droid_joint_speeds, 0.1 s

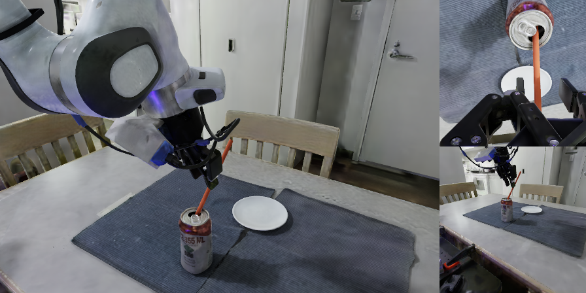R joints -10 -6 1 -154 -12 170 16, 493 -70 192, 35 -9 -93, 26 96 0, 41. Camera 107 -361 487, 75 50 -43, 55 -83 0

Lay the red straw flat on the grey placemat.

[-0.02, 0.09, 0.00, 0.02, -0.06, 0.08, 0.04, 0.51]
